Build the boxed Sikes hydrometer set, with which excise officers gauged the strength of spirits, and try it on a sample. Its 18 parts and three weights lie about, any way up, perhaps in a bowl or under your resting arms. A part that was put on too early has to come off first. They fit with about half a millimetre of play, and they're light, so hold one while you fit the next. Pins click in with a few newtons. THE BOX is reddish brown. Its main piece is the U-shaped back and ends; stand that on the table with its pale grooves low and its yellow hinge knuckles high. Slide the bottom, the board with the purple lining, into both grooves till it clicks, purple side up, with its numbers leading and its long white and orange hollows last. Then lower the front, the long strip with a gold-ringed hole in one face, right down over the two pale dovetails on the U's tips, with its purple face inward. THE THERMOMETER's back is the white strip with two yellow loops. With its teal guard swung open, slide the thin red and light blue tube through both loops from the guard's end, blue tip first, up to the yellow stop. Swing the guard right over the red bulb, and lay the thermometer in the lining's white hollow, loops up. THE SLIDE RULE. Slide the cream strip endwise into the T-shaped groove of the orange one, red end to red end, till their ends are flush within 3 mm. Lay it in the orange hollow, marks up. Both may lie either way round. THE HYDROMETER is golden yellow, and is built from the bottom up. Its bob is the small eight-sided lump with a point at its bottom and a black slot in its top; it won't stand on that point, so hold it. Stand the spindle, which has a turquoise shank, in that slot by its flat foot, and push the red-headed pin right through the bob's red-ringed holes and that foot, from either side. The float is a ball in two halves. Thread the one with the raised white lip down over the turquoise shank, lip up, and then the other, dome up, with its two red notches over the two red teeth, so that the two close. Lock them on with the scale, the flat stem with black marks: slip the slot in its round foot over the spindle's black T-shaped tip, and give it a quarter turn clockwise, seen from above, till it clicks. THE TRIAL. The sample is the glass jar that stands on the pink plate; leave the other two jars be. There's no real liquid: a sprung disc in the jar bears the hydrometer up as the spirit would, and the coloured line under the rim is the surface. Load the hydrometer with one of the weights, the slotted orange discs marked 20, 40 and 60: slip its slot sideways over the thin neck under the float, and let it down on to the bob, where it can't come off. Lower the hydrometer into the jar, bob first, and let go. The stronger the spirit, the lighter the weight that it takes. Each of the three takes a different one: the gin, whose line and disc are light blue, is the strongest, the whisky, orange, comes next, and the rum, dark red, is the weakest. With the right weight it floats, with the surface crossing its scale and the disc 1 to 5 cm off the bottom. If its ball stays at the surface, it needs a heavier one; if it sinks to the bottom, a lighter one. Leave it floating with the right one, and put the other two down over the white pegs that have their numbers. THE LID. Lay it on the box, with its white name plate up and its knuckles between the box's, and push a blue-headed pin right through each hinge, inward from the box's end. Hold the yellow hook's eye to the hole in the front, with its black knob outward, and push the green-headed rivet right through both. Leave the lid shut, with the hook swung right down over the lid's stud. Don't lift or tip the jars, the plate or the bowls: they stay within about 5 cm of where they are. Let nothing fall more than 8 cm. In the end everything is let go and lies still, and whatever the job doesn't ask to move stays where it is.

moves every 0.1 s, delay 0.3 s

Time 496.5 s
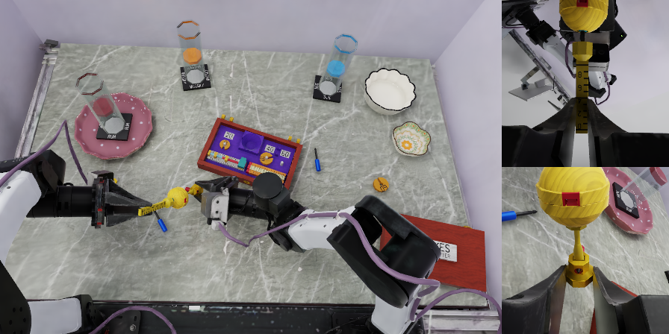C566 R477691321404518521507442581026 L460662302595531510510443582012

L500500500499500500490
hold
hold
hold
hold
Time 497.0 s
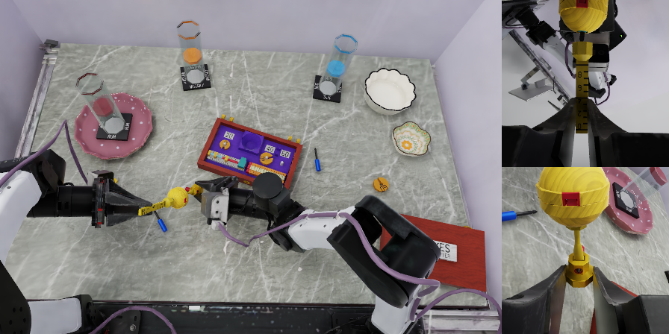C566 R477691321404518521507442581026 L460662302595531511509443582012

hold
L501501501498501500490
L501502502
L502504503497502500490
L501504505497502500490
L501503505498502500490
R499497500 L500501504
R498495500 L500500503
R498495500 L500500502
R498495500 L500500502
